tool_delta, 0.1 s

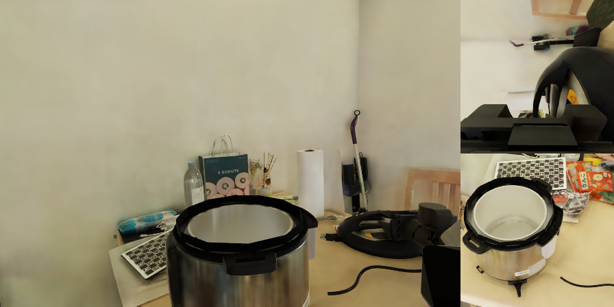R 478 349 801, 9 3 100, -2 100 -3, 36. Camera 434, -1 13 99, 100 6 0

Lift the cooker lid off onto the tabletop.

R499481470496499493483
